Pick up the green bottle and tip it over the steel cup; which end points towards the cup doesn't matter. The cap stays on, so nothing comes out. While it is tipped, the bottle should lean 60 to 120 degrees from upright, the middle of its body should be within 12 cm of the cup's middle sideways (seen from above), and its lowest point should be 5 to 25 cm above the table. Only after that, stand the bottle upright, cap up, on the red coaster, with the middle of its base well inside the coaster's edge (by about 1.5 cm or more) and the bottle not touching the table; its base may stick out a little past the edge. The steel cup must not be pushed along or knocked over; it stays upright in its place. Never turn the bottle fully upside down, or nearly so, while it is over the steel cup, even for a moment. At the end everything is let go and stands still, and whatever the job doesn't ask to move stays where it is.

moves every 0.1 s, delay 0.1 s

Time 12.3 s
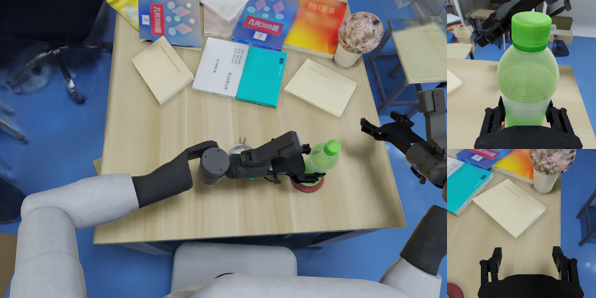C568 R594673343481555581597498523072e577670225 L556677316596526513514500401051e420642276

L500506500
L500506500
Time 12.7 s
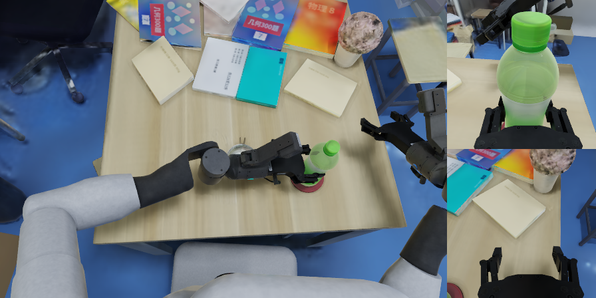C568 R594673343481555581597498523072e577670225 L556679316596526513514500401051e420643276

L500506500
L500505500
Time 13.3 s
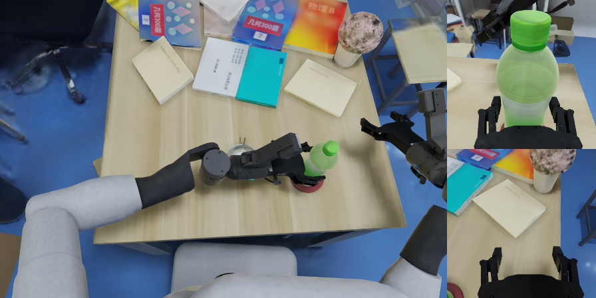C568 R594673343481555581597498523072e577670225 L557680316596525514514500401069e421644276

L499503500
L499502500
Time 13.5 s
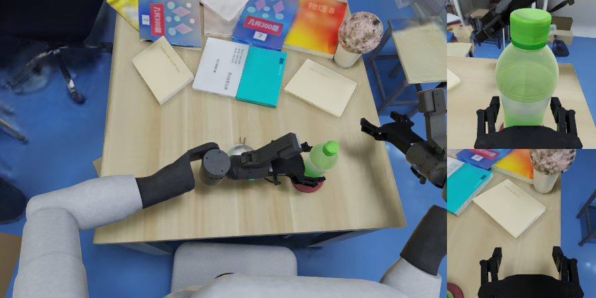C568 R594673343481555581597498523072e577670225 L557680316596525513514500401071e421644276

L499502500
L499502500
hold
L491494499
L482487498
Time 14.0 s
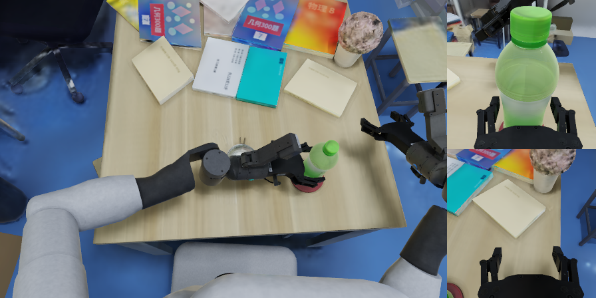C568 R594673343481555581597498523072e577670225 L556681316596525513514499401071e420644276

L469477497
L462469496
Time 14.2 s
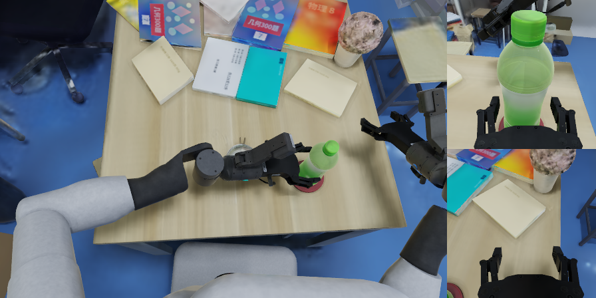C568 R594673343481555581597498523072e577670225 L552678315596526513514499401071e416642274

L461467496
L465467495
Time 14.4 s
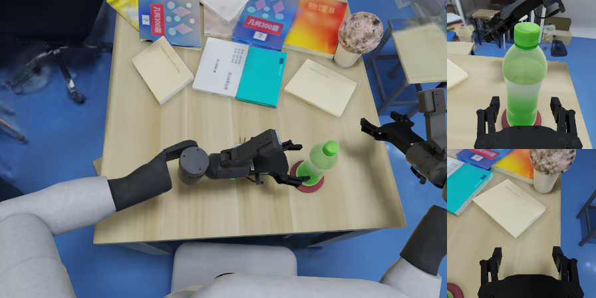C568 R594673343481555581597498523072e577670225 L544672314596526513514499401071e409638272

L480480497
L493492500
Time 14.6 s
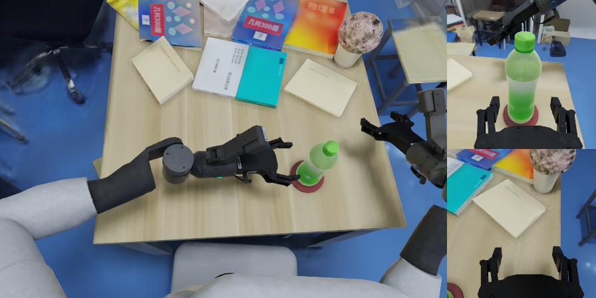C568 R594673343481555581597498523072e577670225 L538667313596526514514499401071e403634269

hold
hold
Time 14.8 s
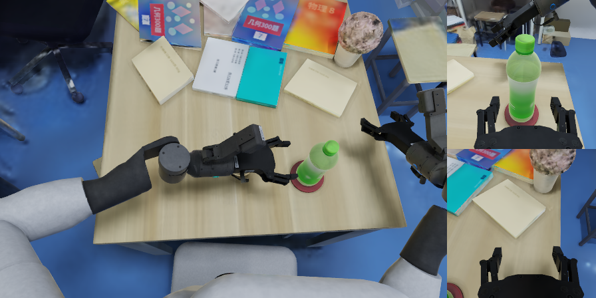C568 R594673343481555581597498523072e577670225 L537666313596525514514499401071e402633269

hold
hold
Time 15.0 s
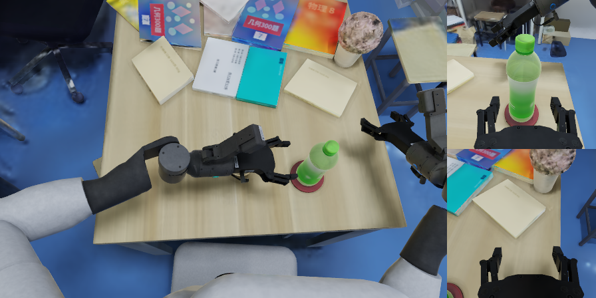C568 R594673343481555581597498523072e577670225 L537666313596526514514499401071e402633269

hold
hold
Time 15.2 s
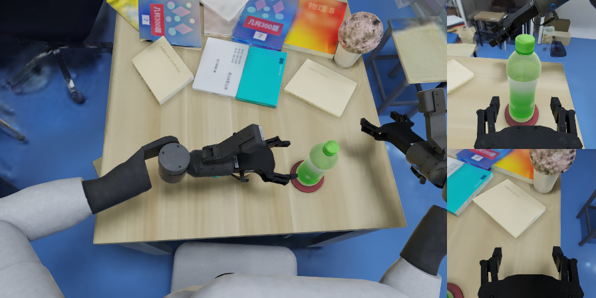C568 R594673343481555581597498523072e577670225 L537666313596525514514499401071e402633269

hold
hold
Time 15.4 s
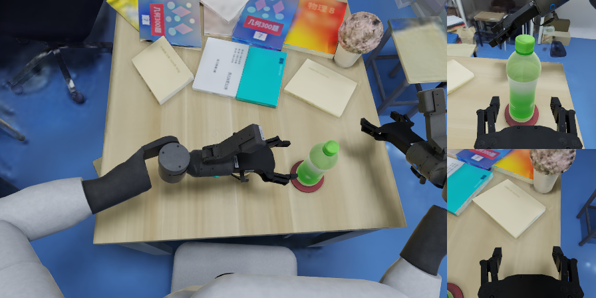C568 R594673343481555581597498523072e577670225 L537666313596525514514499401071e402633269

hold
hold
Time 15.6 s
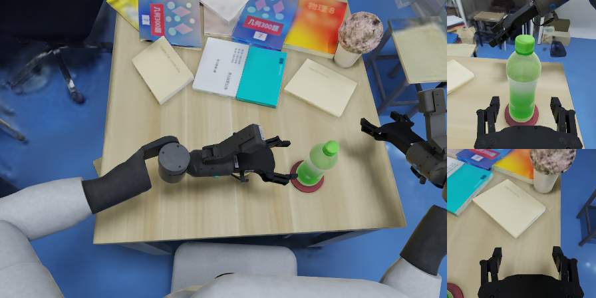C568 R594673343481555581597498523072e577670225 L537666313596525514514499401071e402633269

hold
hold
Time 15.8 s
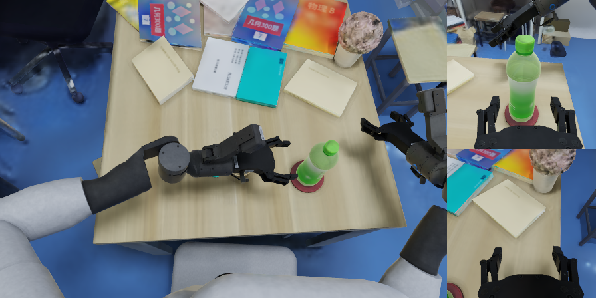C568 R594673343481555581597498523072e577670225 L537666313596525513514499401071e402633269

done
